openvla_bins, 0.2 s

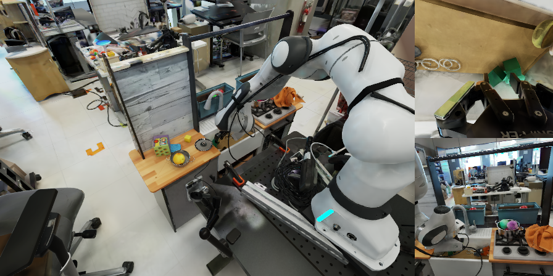R 71 10 1180, -30 58 76, -65 46 -61, 45. Camera 781, -1 -72 -70

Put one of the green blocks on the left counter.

127 131 124 131 129 125 153
